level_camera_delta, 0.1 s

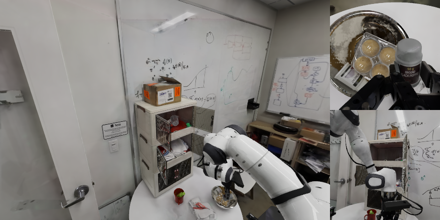R 456 941 753, 12 99 -5, -28 -2 -96, 34. Camera 1105, -1 31 95, 100 2 0

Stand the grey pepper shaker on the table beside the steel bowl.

R500506469494490475467
